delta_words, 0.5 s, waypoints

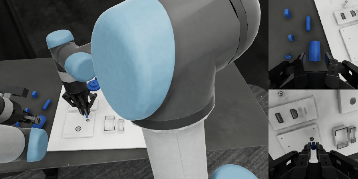R -182 654 496, 12 98 -17, 97 -15 -21, 11. L -369 651 452, 10 91 41, 98 0 -22, 44. Camera 726, 0 74 68, 100 0 0

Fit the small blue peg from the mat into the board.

R right 1 down 10 near 1 tipaway 0 close 11 L close 1
